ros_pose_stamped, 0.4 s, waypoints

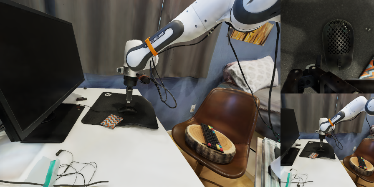R 703 136 70, 0 0 -100, -76 65 0, 88. Camera 214 593 398, 62 -70 -36, -71 -69 12
pose: {position: {x: 0.7029, y: 0.1359, z: 0.0703}, orientation: {x: -0.418, y: 0.908, z: 0.000, w: 0.001}}
gripper: {position: 0.0878}

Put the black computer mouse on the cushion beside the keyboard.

pose: {position: {x: 0.7071, y: 0.1301, z: 0.0096}, orientation: {x: -0.436, y: 0.900, z: -0.002, w: -0.004}}
